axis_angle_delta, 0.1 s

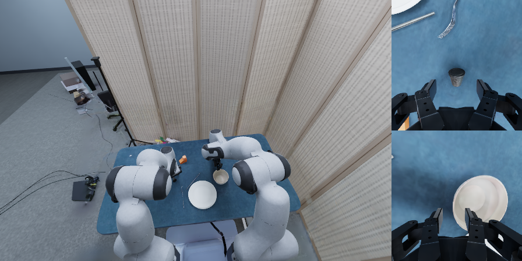R 528 -130 96, -19 -7 -98, -92 -34 21, 35. L 476 201 61, 0 0 -100, -52 85 0, 61. Camera -114 17 1136, 71 0 -71, -2 -100 -3

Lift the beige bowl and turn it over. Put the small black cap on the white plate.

right position: -0.2 0.0 -0.5
left position: 0.1 0.0 -0.5; rotation: 0.49 0.54 0.68 0.2; gripper: 6.2
